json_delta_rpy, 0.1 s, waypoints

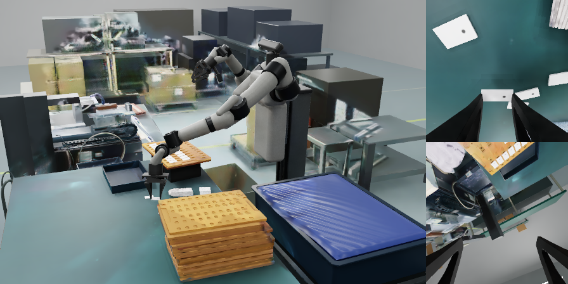R 278 -253 404, 76 3 -65, 31 86 40, 89. L 593 202 39, 9 21 -97, -93 37 -1, 34. Camera 923 1758 846, -33 -88 -34, -94 35 0

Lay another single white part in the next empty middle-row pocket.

{"left": {"position": {"x": -3.5, "y": -9.4, "z": 30.0}, "rotation": {"roll": 0.6, "pitch": 0.0, "yaw": 0.6}, "grip": 0.34}}
